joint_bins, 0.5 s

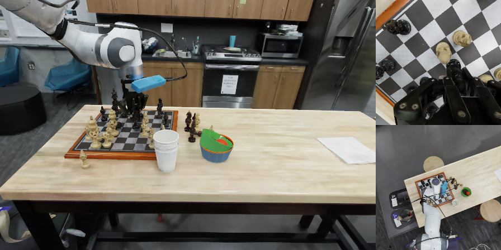R joints -6 18 -5 -107 2 125 -77, 613 -109 75, -2 -1 -100, -91 41 2, 25. Camera -68 -456 467, 85 16 -49, 21 -98 3

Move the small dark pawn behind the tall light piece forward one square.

128 129 128 128 128 128 129 2
